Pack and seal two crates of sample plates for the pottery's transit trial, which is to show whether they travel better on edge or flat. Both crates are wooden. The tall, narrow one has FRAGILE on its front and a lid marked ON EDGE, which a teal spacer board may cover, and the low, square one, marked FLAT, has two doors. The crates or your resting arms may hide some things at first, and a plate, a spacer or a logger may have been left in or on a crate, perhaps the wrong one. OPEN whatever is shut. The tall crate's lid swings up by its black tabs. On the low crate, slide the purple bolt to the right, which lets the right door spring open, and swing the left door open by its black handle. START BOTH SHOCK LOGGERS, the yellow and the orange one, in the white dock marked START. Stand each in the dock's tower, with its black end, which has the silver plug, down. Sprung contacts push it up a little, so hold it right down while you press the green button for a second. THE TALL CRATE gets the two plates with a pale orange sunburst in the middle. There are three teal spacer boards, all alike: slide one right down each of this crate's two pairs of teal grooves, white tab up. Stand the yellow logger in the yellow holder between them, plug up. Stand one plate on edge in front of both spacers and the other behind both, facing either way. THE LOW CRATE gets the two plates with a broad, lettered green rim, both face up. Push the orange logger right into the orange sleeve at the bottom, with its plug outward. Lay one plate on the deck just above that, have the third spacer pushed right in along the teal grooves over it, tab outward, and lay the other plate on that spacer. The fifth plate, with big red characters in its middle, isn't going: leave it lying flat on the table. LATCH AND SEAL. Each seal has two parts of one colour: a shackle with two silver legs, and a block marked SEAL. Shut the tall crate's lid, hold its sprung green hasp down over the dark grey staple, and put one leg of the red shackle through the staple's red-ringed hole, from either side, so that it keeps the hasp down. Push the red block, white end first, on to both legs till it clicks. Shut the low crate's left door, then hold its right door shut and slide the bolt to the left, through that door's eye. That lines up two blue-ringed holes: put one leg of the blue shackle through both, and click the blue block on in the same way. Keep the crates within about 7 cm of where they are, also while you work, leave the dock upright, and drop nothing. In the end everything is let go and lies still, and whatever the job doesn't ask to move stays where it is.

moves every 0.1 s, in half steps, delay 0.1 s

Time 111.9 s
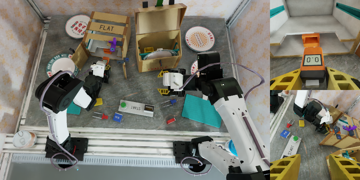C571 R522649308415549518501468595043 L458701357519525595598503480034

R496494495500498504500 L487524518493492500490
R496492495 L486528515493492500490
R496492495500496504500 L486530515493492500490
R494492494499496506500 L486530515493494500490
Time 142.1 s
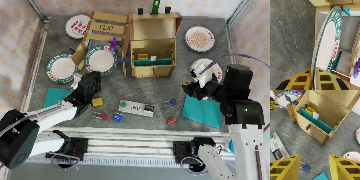C571 R550649312451562562575494566043 L451692340512553584505415552005

L525490555504508498497
L524494554504508498497
L522500553502508497497
L520504552501508498497
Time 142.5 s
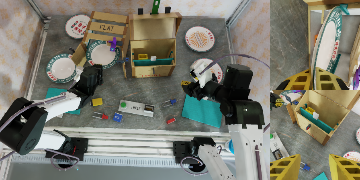C571 R550649312451562562575494566043 L453692349512552585505415552005

L519504554501508498497
L515504553501506498497
L514508550498506499497
L512512547496504500497
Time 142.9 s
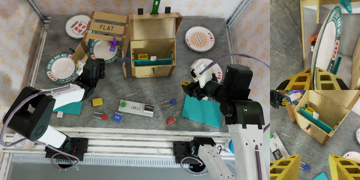C571 R550649312451562562575494566043 L455693358513553584506415552005

L510518546495504501497
L509526543492504502497
L508530537492506502497
L506528529489506503497
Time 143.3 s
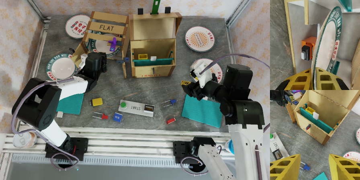C571 R550649312451562562575494566043 L457694367513552584505414552005

L504524524492506502497
L503520514492504502497
L504510516497502501497
L505498522503500502497
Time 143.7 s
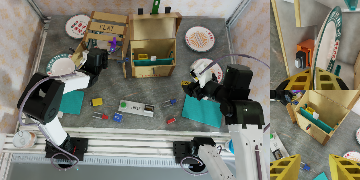C571 R550649312451562562575494566043 L458695372514552584506415552005

L503498518
L503500511
hold
hold
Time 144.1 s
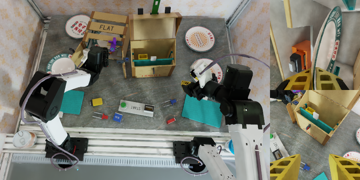C571 R550649312451562562575494566043 L458695374513552585506414551005

hold
R482506522502516504500 L501502503500500500514
R464514544507530509500 L501500503500500500506
R444518558510540511490 L499494483497498498500
R444506569516550512490 L495502455488498500500
R457490572520554514494 L493504442487498499500
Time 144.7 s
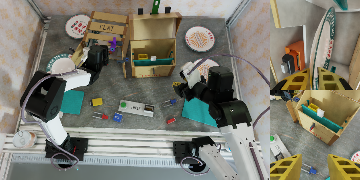C571 R542655313454564561579497562036 L458692376513549586505413548010

R462494575519558511487 L491496429487500499500
R462508575517562510487 L491494422486500501500
R467508567516554508493 L493504426484502500500
R465514558517554510488 L498518438483502501500
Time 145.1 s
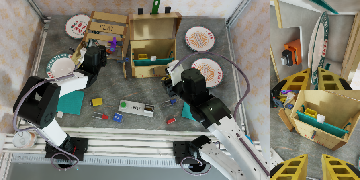C571 R531660319465563569589498546021 L457686372513546588503411546010

R463512557519556511488 L497540447477502503500
R472504551519548511494 L498558450474502505500
R462502547522550513492 L498562450474502505500
R457494551525554517493 L498562450474502505500
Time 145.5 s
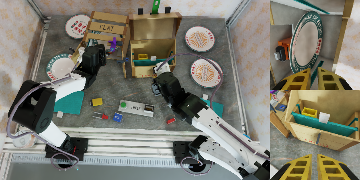C571 R524667323479563575596497529004 L457682371513543589501410543010

R454512549524558514500 L498562450473504507500
R453522544523558516500 L498554457475502506500
R470498543525550517500 L497536470481502505500
R478502536524550514500 L498524480486502503500
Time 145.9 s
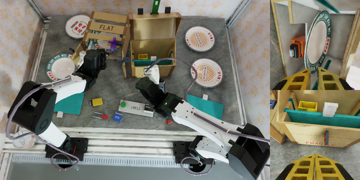C571 R517678325496562578599495509000 L457687367513549586502413549010

R480512530523550512500 L497518486491502504500
R478516524521542508500 L498516492493502503500
R482536517517544506500 L500510496
R488542516519548504500
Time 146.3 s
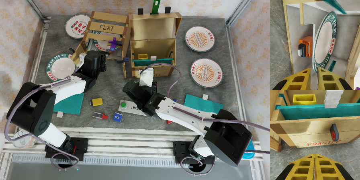C571 R513685327509559580600497491000 L456689364512553584504415553010

R489532514517542503500
R494544506515538498500
R497552501515538495500
R495546504513534494500
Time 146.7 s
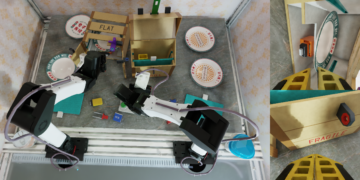C571 R509695328523556579596501471000 L456690364513554583504416554010

R506552513511530490500
R520552526508528486500
R528554538505520487500
R537556543502512489500
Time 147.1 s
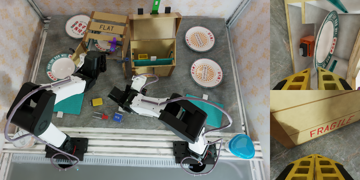C571 R507704329531556577593500462000 L456690364513554583504416554010

R528526554506508494500
R506504560509504501500
R504496544508500498500
R509490536507498497500
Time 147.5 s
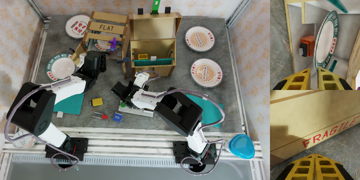C571 R511708335535555575590500457000 L456690364513554583504416554010

R513482536507498500500
R518476536507498500500
R521478536507498500500
R520474540508500502500
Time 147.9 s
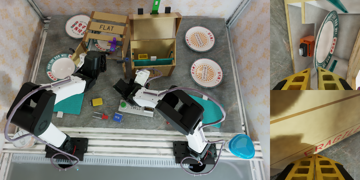C571 R512708338534555576591500459000 L456690364513554583504416554010

R523474547510502503500
R529472553511506504500
R534472560514508504500
R538472565514508504500
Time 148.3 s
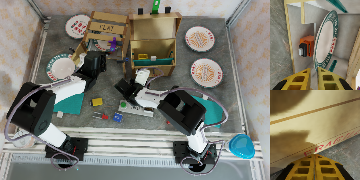C571 R512708338532556577593498463000 L456690364513554583504416554010

R540472566513510505500
R544472563514514504500 L501500503
R547474561515518502500 L502498504503500499500
R500500500500500500500 L500500500500500500500
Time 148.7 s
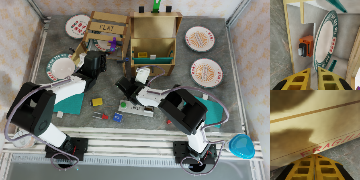C571 R513708340530556577594498465000 L457689364513553584504415553010

R500500500
R501500498
R503498502
R503496502
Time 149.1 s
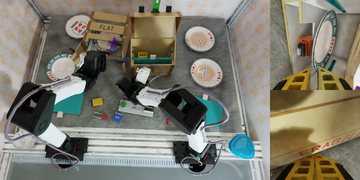C571 R513708340529557577594498465000 L457689365513553584504415553010

R502494504
R503494502
R499488502508500498500
R496480500514496499500
R493470500520494498500
R491460504524494498500
